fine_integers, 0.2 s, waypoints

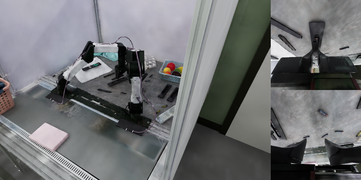R 242 -181 91, 16 -6 -99, -33 -94 0, 70. L 319 7 48, -4 2 -100, -49 -87 0, 17. Camera -712 -644 902, 70 33 -64, 43 -90 0
24169,-18069,9076,30559,-5135,2573,6951,31897,731,4844,-30313,7857,674,1658

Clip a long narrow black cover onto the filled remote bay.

24169,-18069,9076,30559,-5135,2573,6978,31490,411,3753,-30154,7955,953,0
